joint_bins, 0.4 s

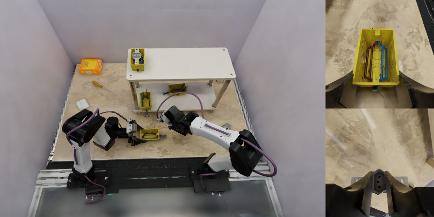R joints 42 75 46 -43 19 -21, 222 -196 87, 43 -5 -90, 78 -49 39, 23. L joints -29 114 20 73 58 18, 213 25 30, 2 -98 -19, -100 -2 2, 60. Camera -166 -26 983, 50 -6 -87, -7 -100 3

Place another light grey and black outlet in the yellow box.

163 132 131 145 162 191 1 128 128 128 128 128 128 55
